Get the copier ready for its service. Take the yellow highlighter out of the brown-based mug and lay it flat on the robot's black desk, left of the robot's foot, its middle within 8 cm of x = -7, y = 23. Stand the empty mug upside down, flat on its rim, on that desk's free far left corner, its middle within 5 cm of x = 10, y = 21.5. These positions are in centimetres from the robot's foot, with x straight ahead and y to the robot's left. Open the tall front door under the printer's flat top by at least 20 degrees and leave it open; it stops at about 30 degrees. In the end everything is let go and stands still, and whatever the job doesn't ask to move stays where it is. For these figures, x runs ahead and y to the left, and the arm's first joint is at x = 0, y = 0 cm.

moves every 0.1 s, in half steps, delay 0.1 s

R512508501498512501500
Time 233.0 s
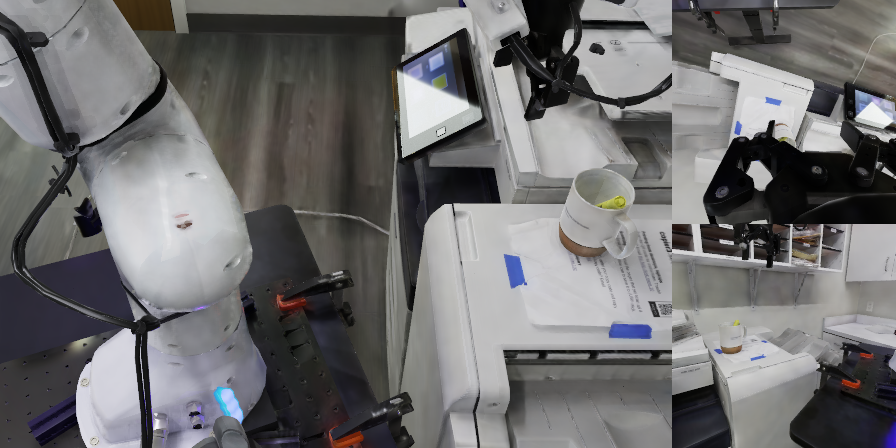C548 R554630421497599512473488596088e458523358

R522518504498526501500
R544532506496546502493
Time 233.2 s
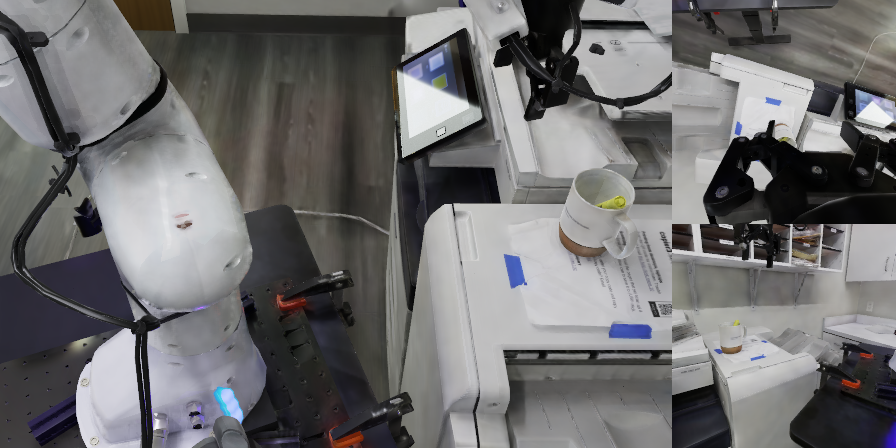C548 R555630421497599512475488596088e458523359

R560544507495562503493
R574552506493572504490
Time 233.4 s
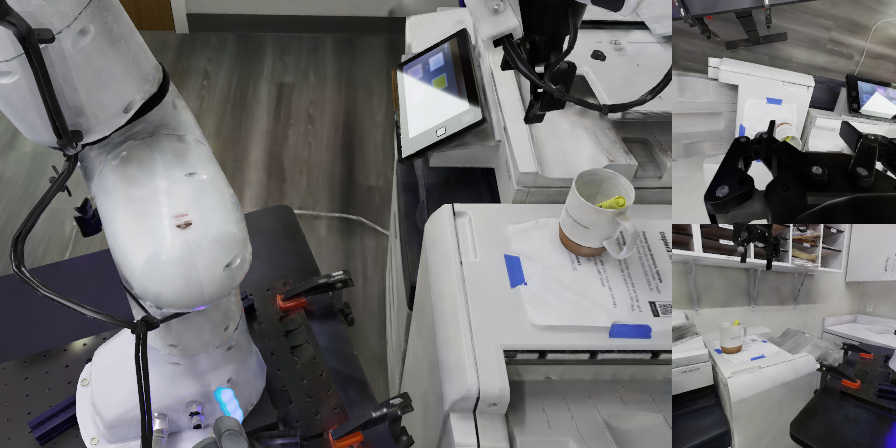C548 R557632422498599512487488598084e460523360

R582554509493576504495
R585552511491576505490
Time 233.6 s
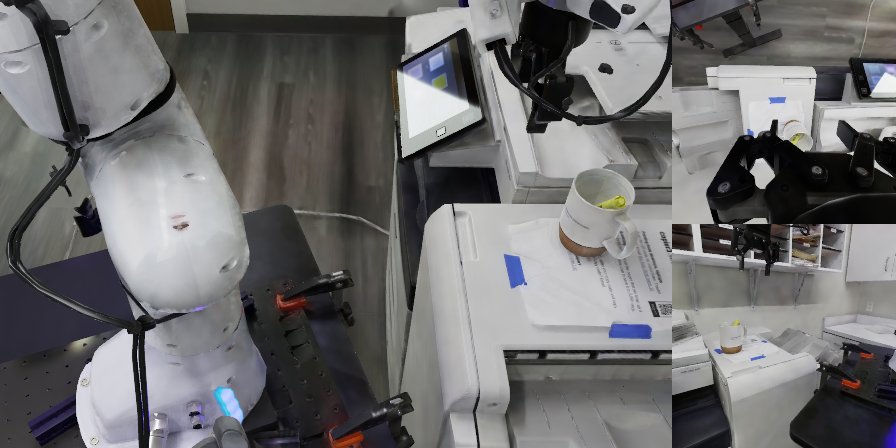C548 R561636422500599511505489599079e464523362

R586552513491576505495
R587550515494578506491
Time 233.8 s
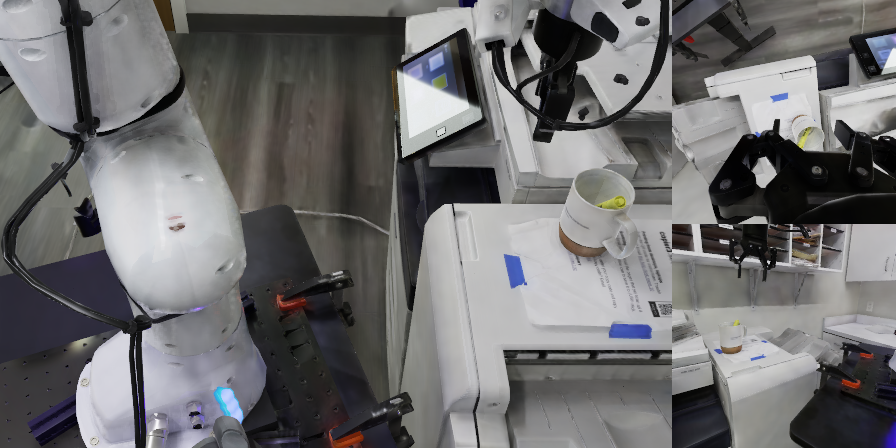C548 R566640422501600509525491597074e470524365

R586550518494578506495
R587552515494578506491
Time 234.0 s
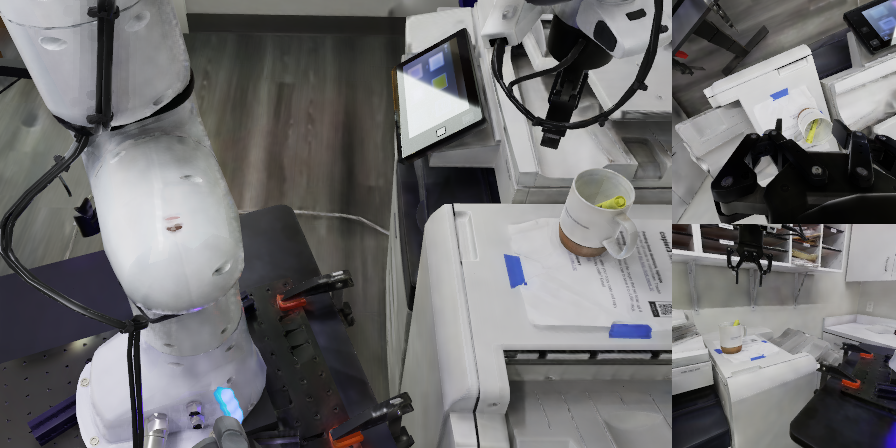C548 R571644423501600508543493590069e476525367

R588554517493578504495
R590556516493578504491
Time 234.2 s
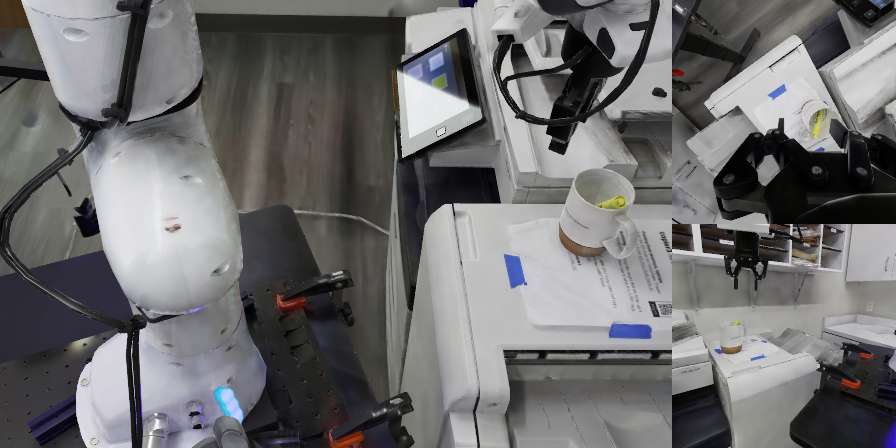C548 R576648423501600506560494580063e482526369

R590560516493578504495
R594566516493578504490
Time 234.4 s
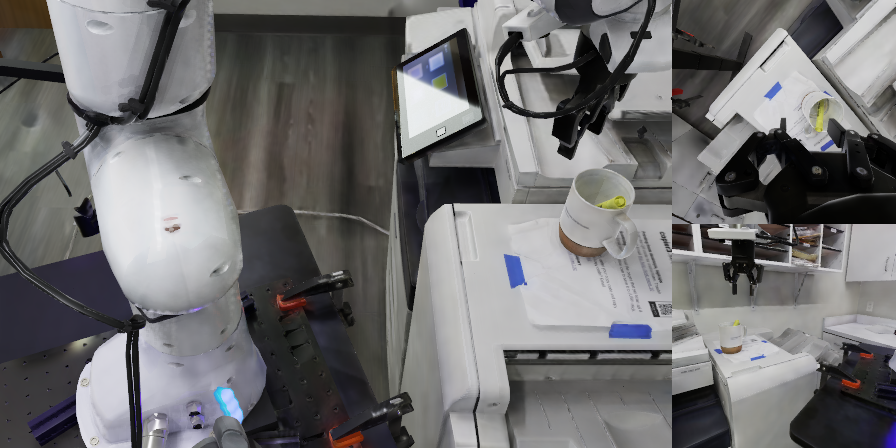C548 R582652424501600504575496566058e488529371

R598572514493580504494
R592570515495570503490
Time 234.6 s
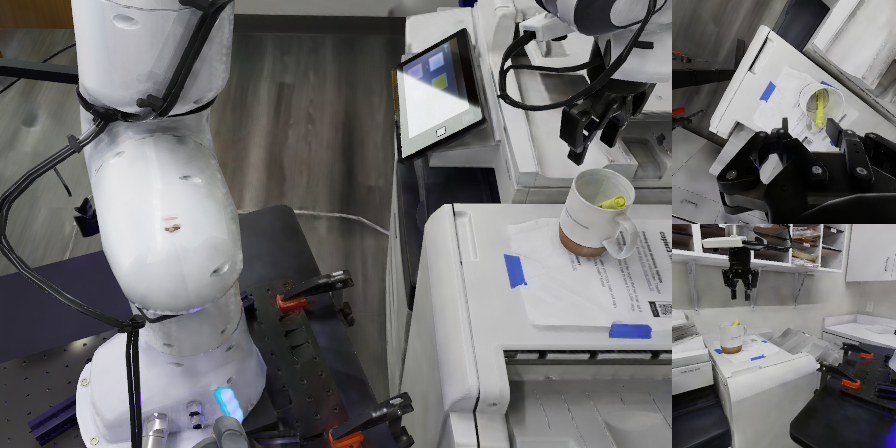C548 R587657425501600503586498550054e495531374

R583568515495560503495
R568554514495544503495
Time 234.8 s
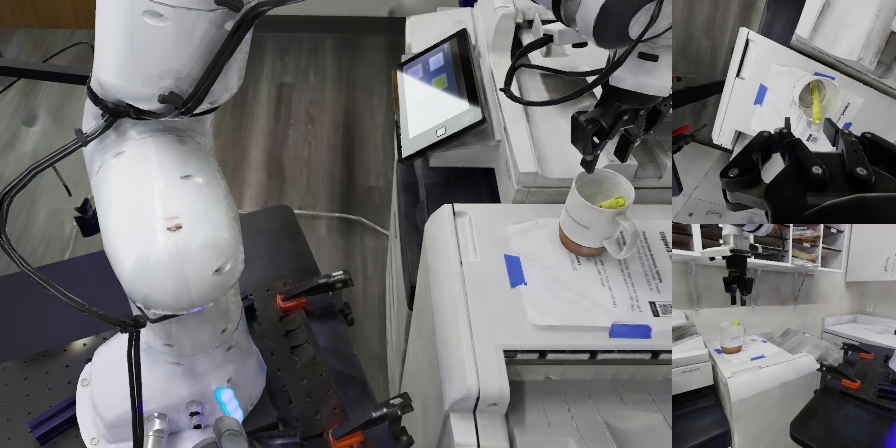C548 R592662425500600502594500534048e501535376

R557540513496534500500
R540520511496522500500
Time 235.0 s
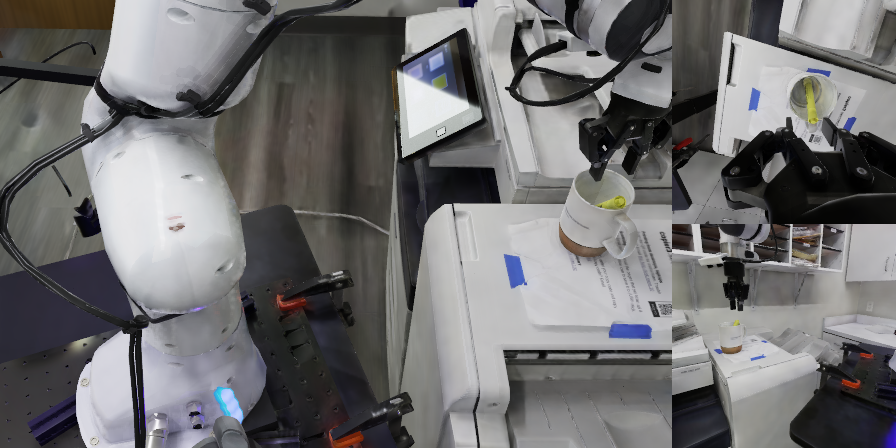C548 R596666426499600501597501523045e506538378

R527508508497512499500
R518498504497506499500
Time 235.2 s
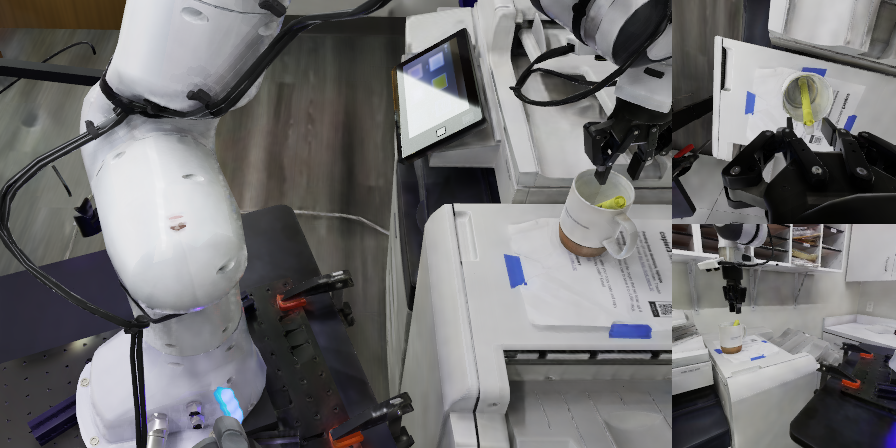C548 R599669427499600501598501518045e508540379

R514496501
R512496501
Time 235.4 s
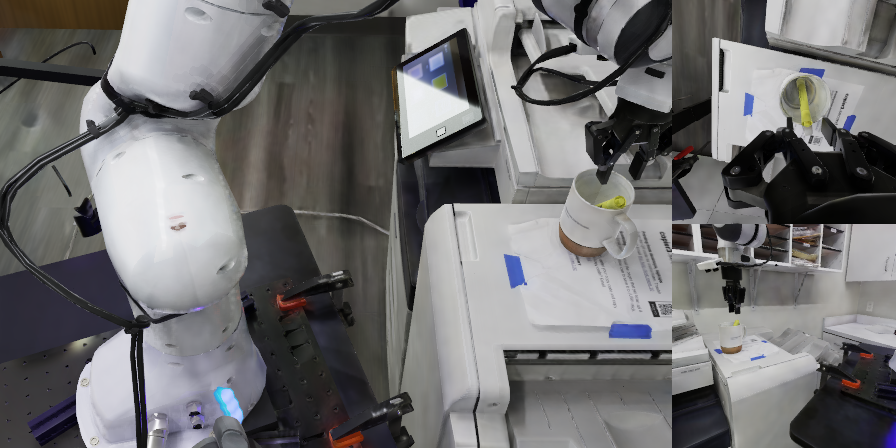C548 R599669427499600501598501518045e508541380

R512496501
R509498500
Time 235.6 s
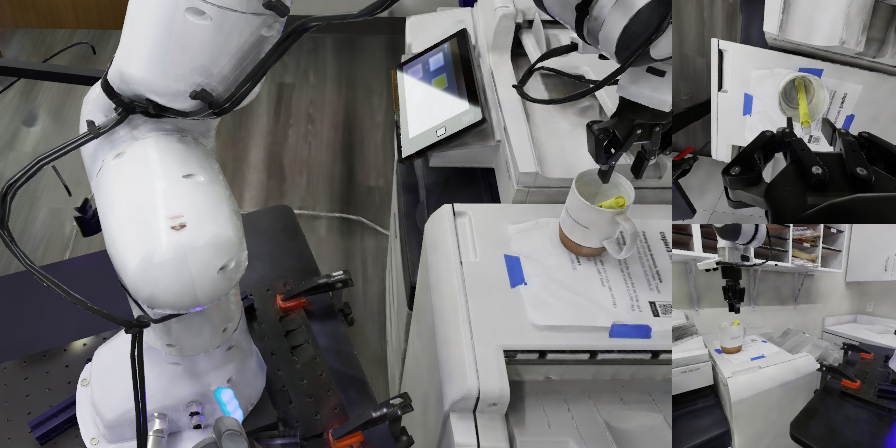C548 R600668427500600501599500517045e508541380

R504500500
hold
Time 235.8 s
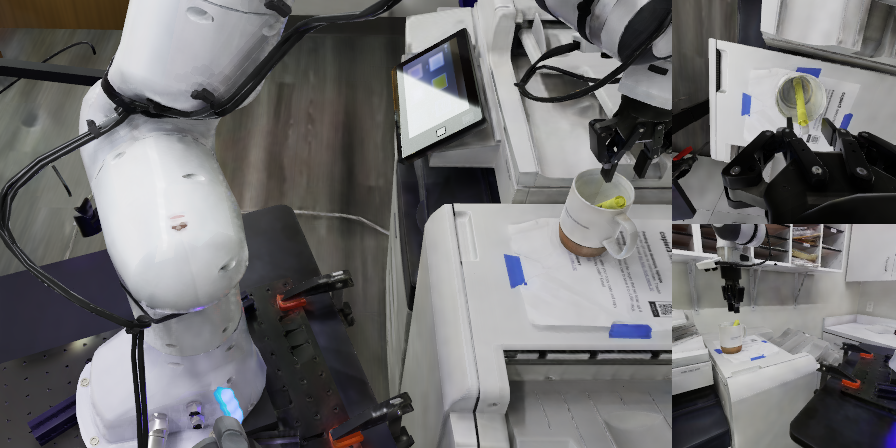C548 R601668427500600500599500516045e509541380

hold
hold
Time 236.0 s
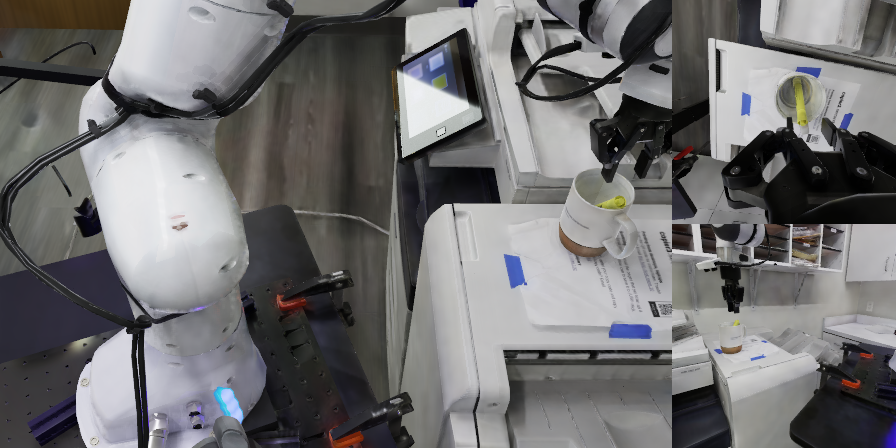C548 R601668427500600500599500516045e509541380

hold
hold
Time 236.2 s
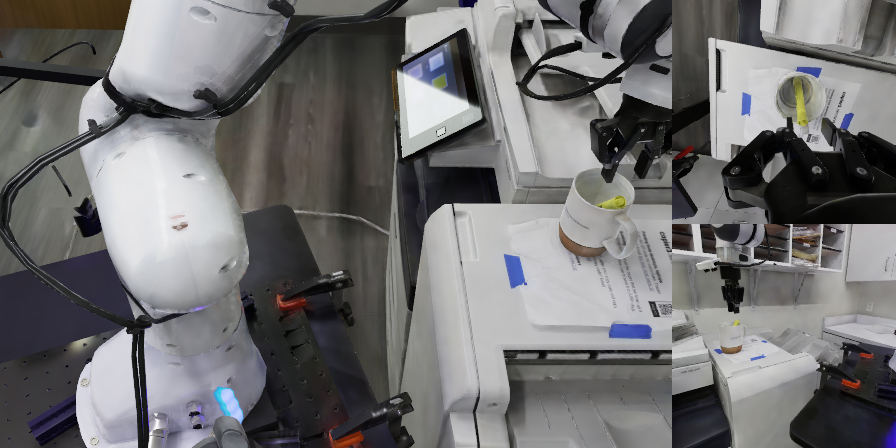C548 R601668427499600500599501516045e509541380

hold
R499514503500498500491
R498530505500496500491
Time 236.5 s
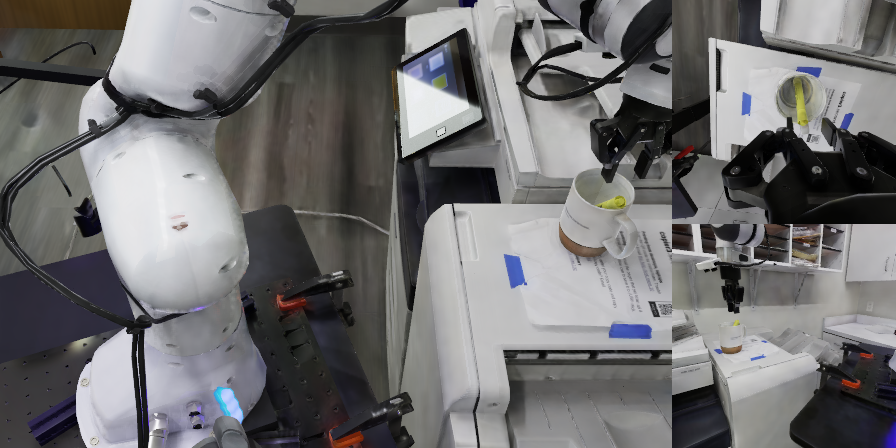C548 R601668427499600500599501516044e509542380

R499550507500494500486
R503564510502494499493
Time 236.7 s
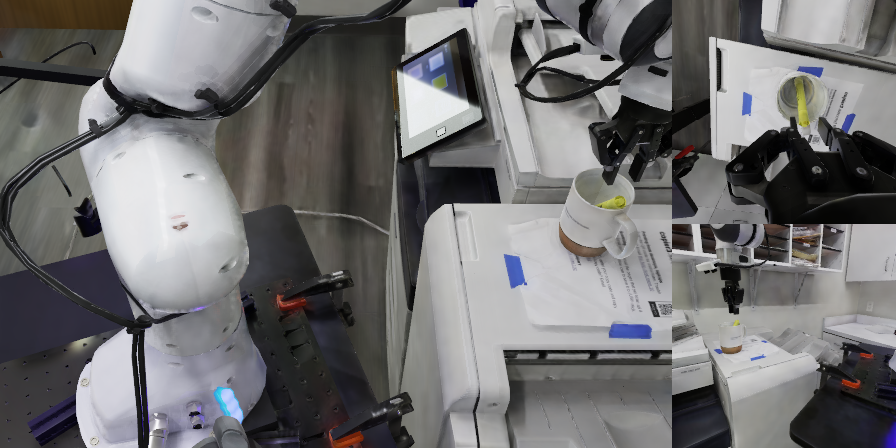C548 R600670427499600499599502517035e510542381

R508570511503494496495
R512570510503494496500
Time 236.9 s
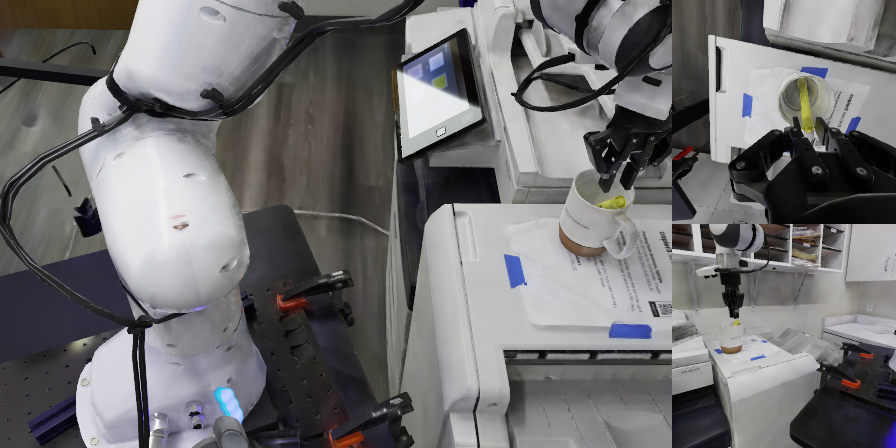C548 R599675427498600498598502518028e512544382

R513558507503496496500
R512546505503496496500
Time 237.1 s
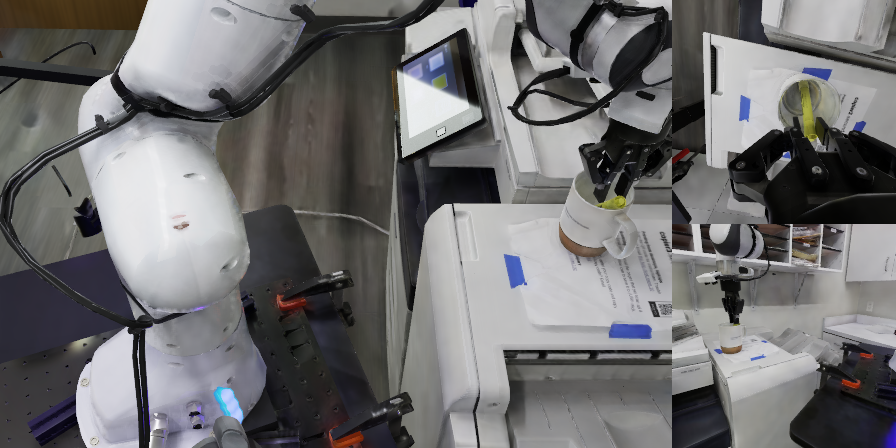C548 R599680428498600498598503518028e514546383

R512532505503496496500
R512520505503496496500
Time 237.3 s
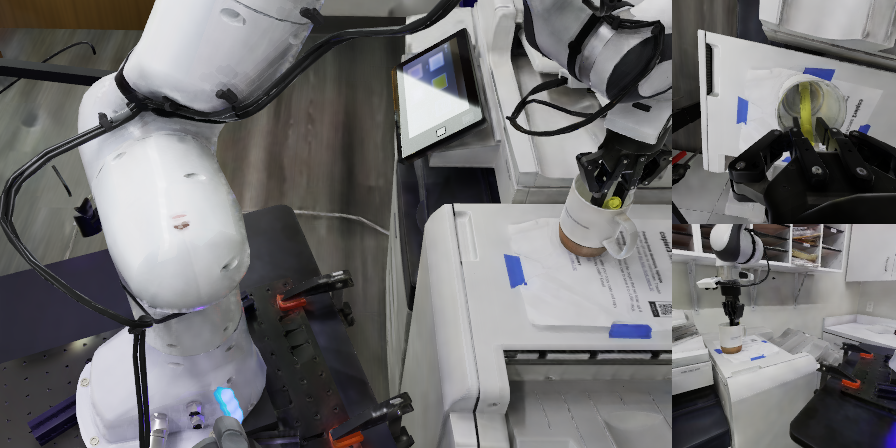C548 R599683428497600498598503518029e515548384

R512510505504496495500
R510506506503496494500
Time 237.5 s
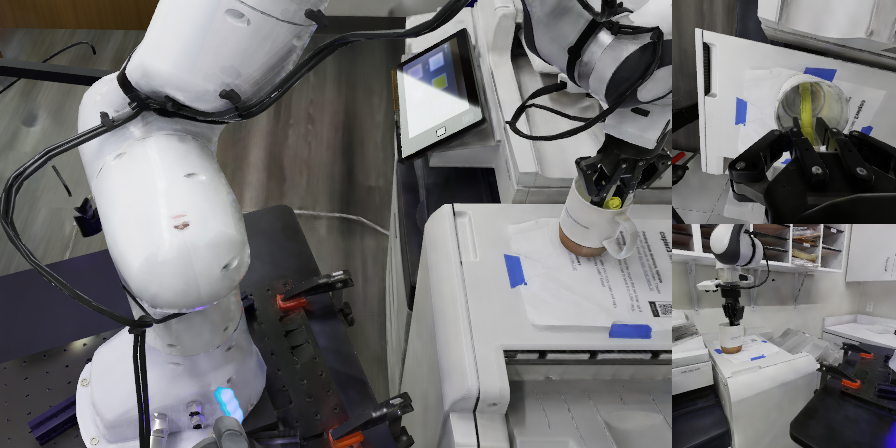C548 R600685428497600498598503518029e516549384

R509502504504496495500
R506502503503496496500
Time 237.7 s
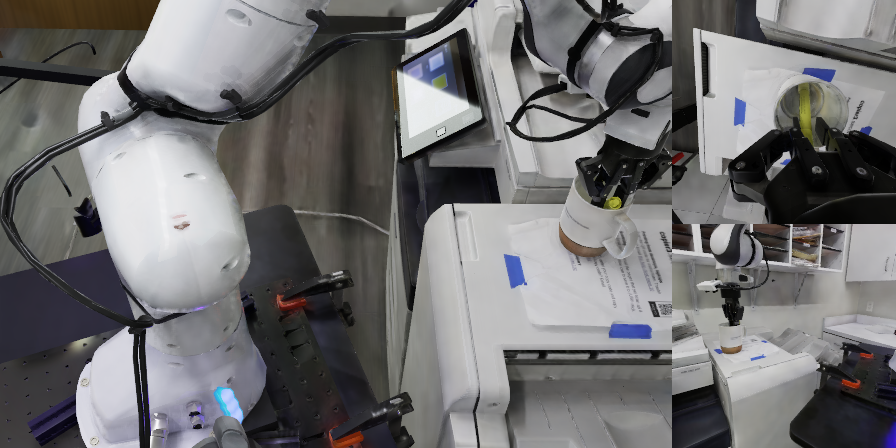C548 R600685428498600498598503518029e516549384

R506502503
R506502503
R505502502
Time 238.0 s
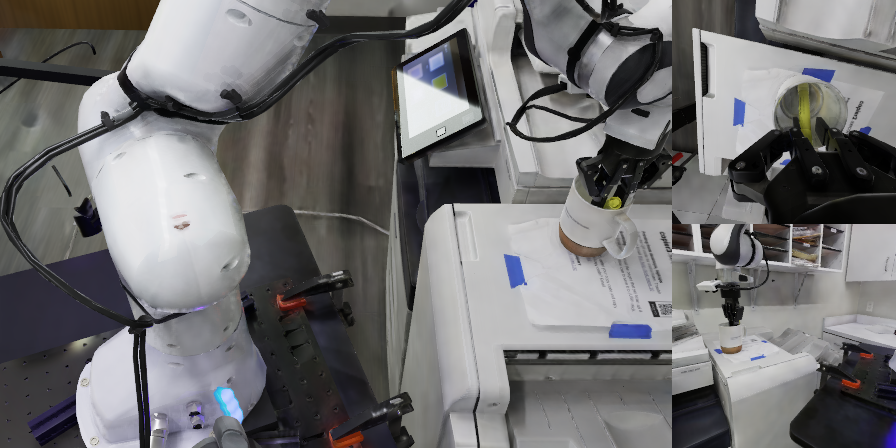C548 R600685428498600498598502519029e516549384

R503502501
hold
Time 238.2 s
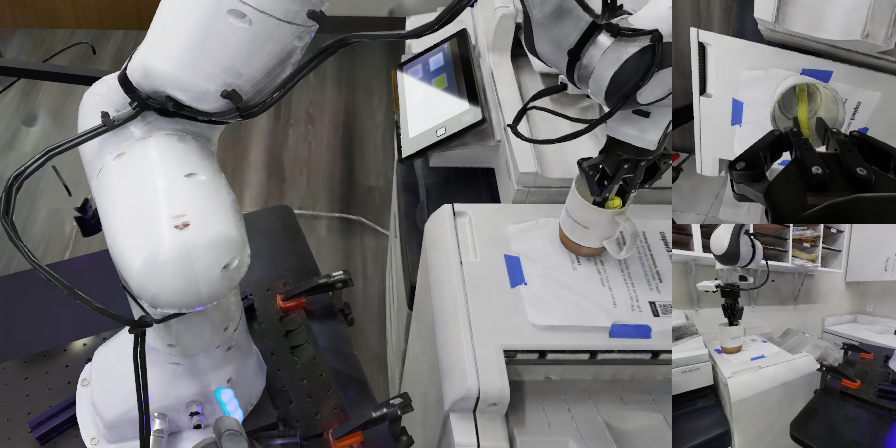C548 R601685428499600499598501520029e516549384

hold
hold
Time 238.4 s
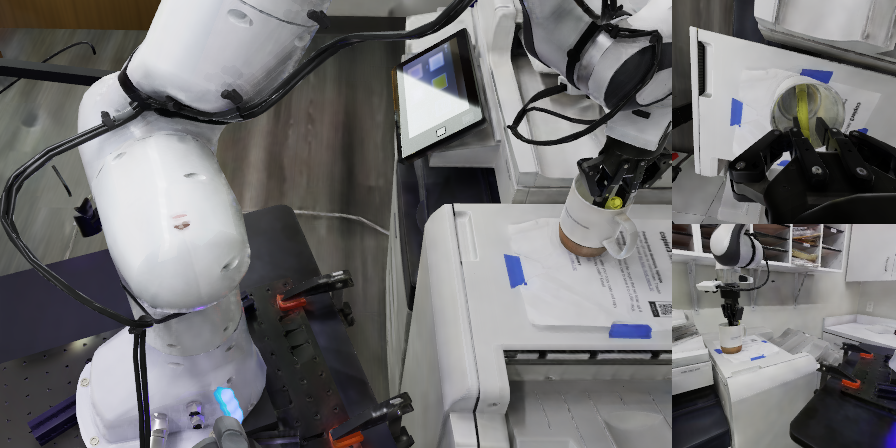C548 R601685428499600499598501520029e517549384

hold
R499500498502502499472
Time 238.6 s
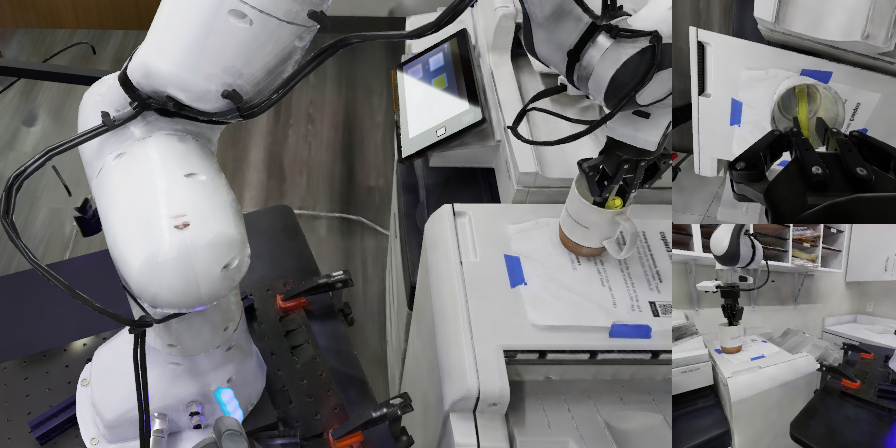C548 R601685429499600499598501520029e517549384

R499500498502502499472
R497498499500502500475
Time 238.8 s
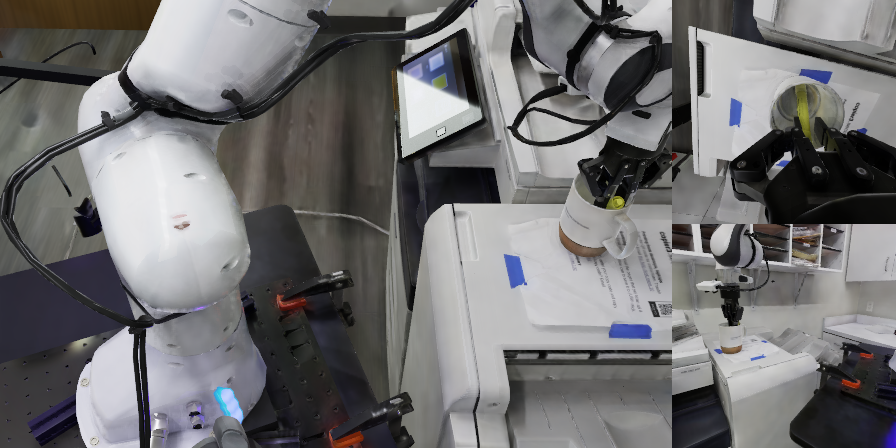C548 R601685428500600499598500520021e517549384

R494498501501502502484
R495476498501500502484
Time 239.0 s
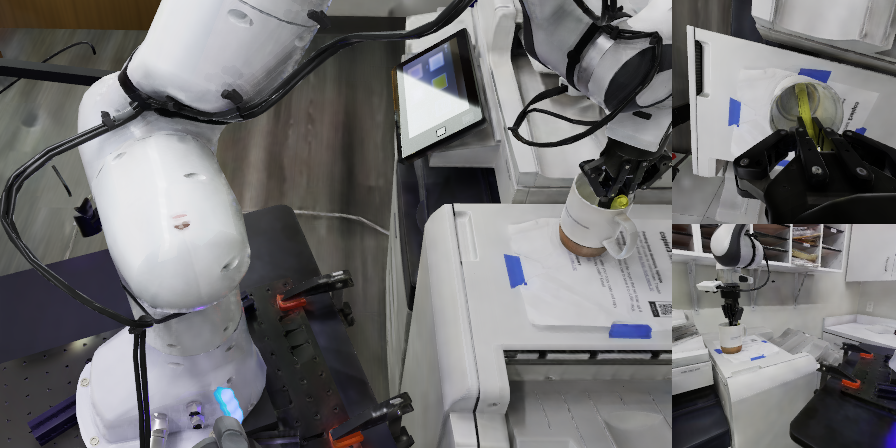C548 R602685428500600499598500520017e517549384

R495452496501500502484
R495406491502498504490
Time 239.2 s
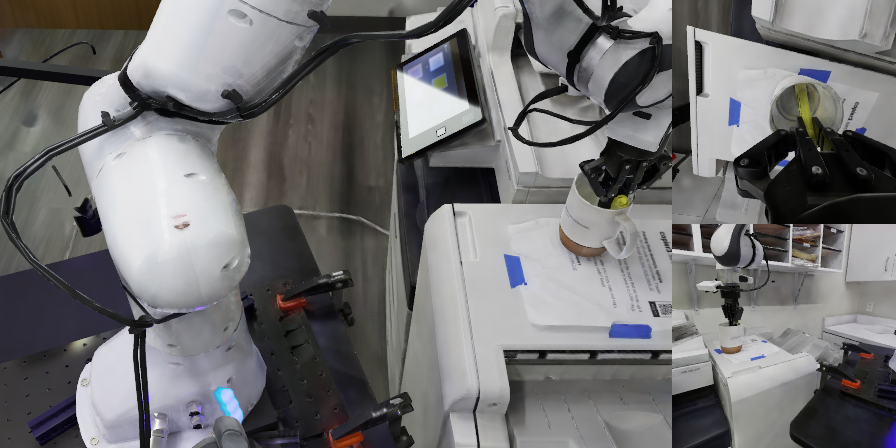C548 R602685428500600499598500520016e516549384

R493364488501496506490
R483334484502492508490
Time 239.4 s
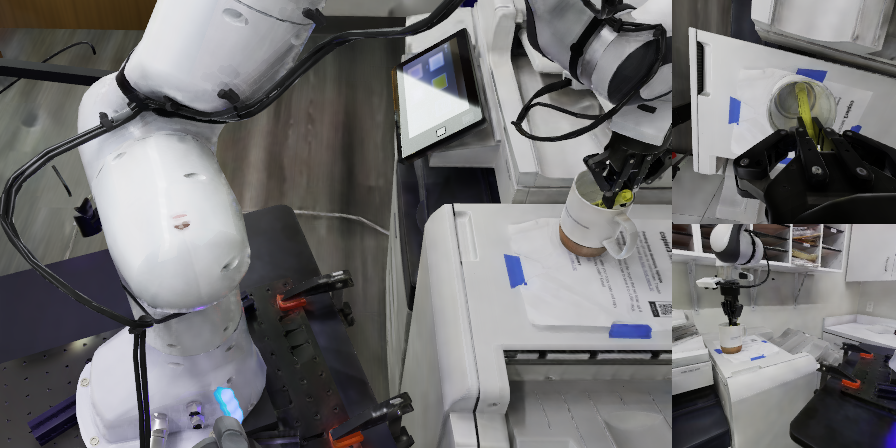C548 R602681428500600500598500520016e515547383

R475320484503488510490
R425354487509472520490
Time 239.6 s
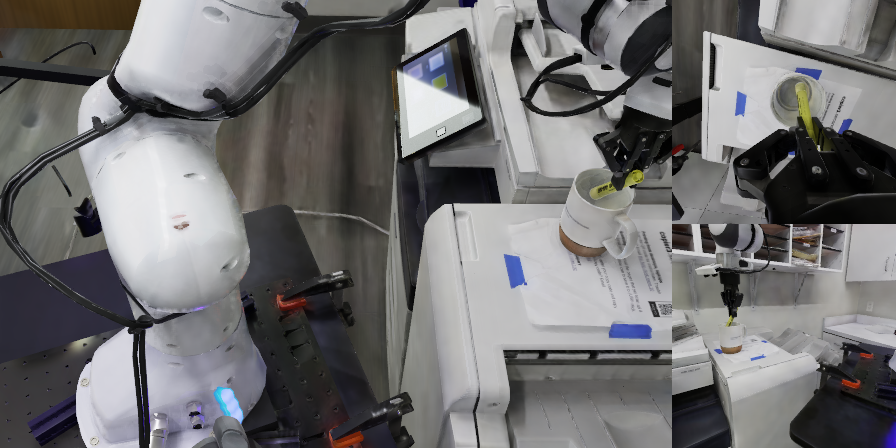C548 R602669427499600500597501522016e510543381

R379394494513458529490
R334444500517448536490
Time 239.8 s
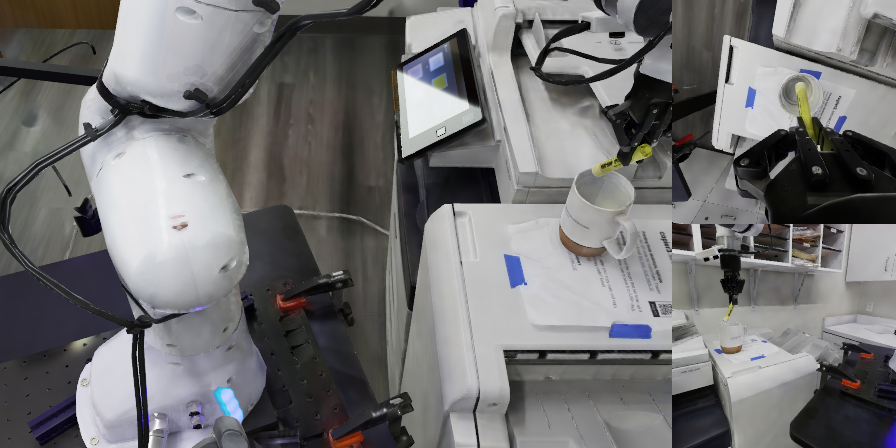C548 R599658427495600502596504529016e505538378

R310480501519442540490
R299496500522440541490
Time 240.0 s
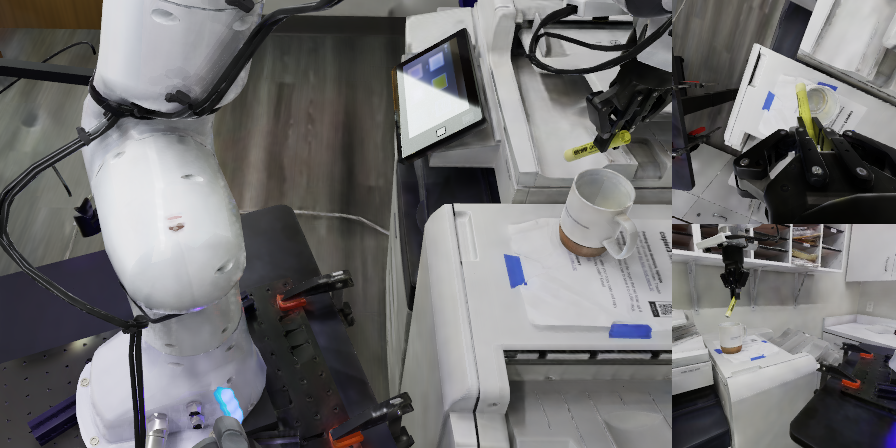C548 R588654428485599506590511542016e501535376

R298500499522438541490
R300498498521438539490
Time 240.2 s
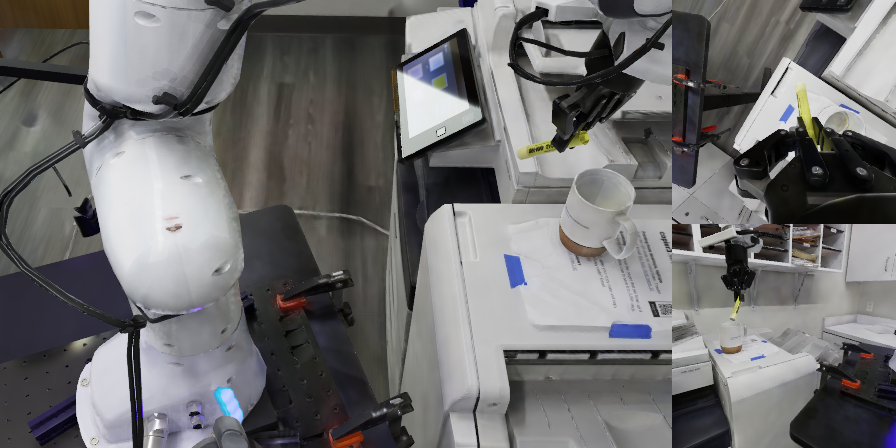C548 R573656429474596508581517556016e497533375

R302496494520440537490
R303498491521442536490
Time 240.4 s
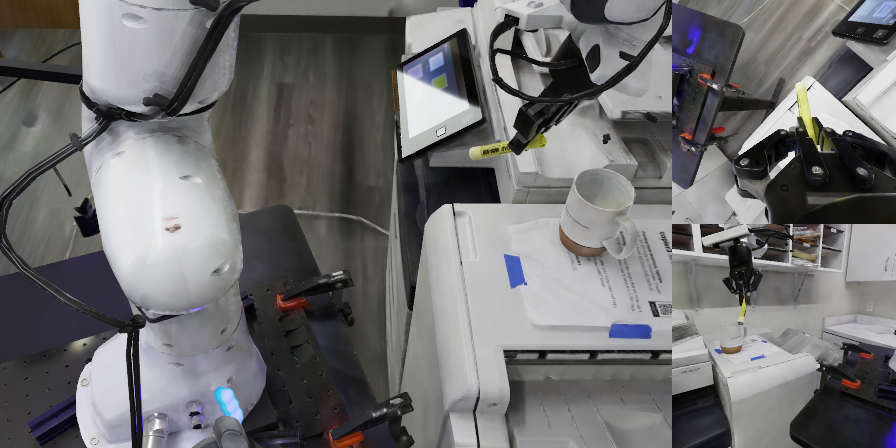C548 R559657430463592508568522570016e494531374

R306502488521442534490
R308508484518444534490
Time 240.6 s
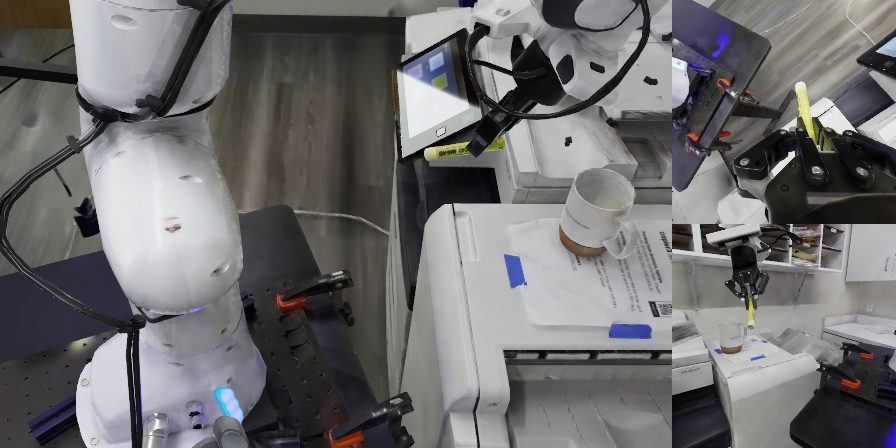C548 R545658430453588506555523580016e492530374

R309512481518446534490
R312518478517448532490
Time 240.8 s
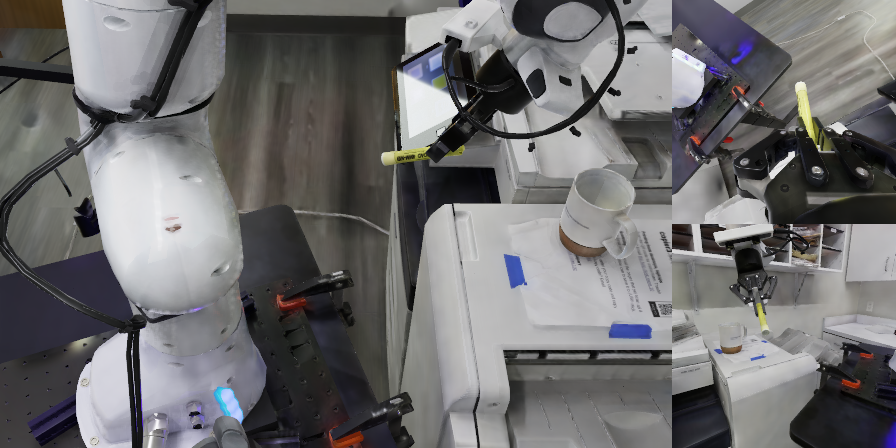C548 R531660430444583503540523589016e490529374

R314522474516450530490
R317528470515452528490
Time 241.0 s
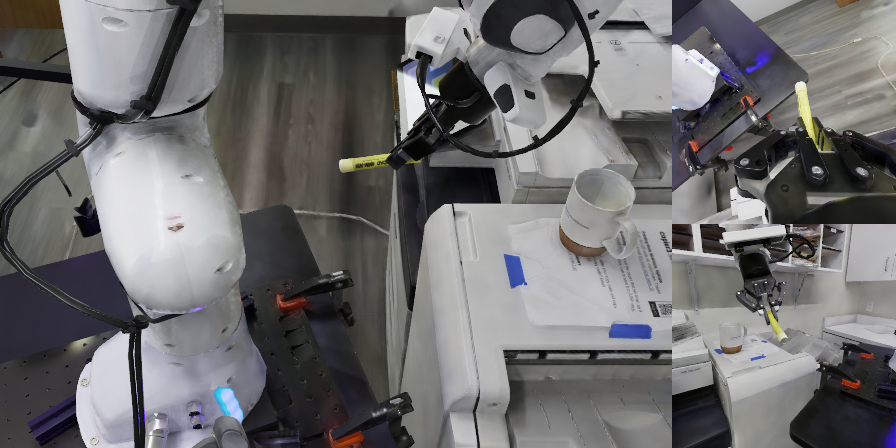C548 R517663429437578499526522594016e488529375

R319532467515454528490
R325538464514458527490
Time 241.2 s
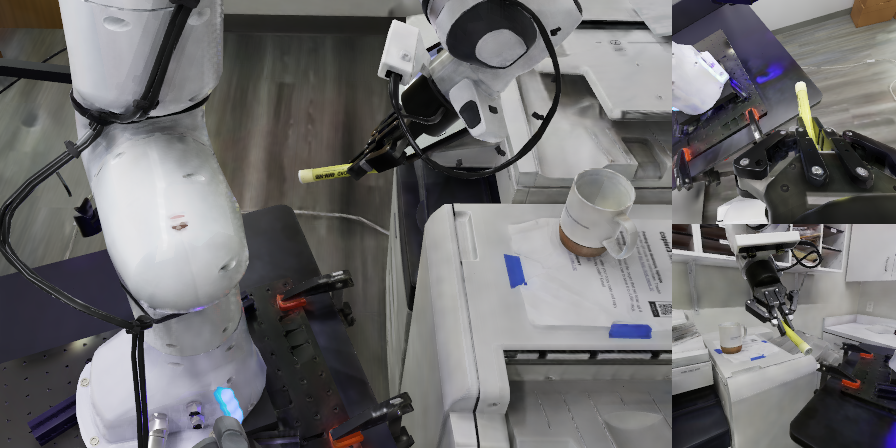C548 R503666427432573494512519597016e487529376

R329546464515460524490
R334554464514460522490
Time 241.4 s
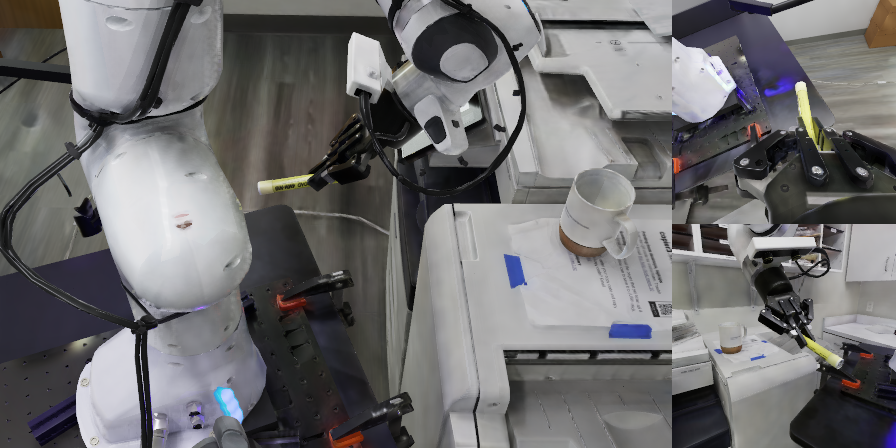C548 R489669424427568489500516599016e486529378

R335560466514460522490
R337562466512460523490
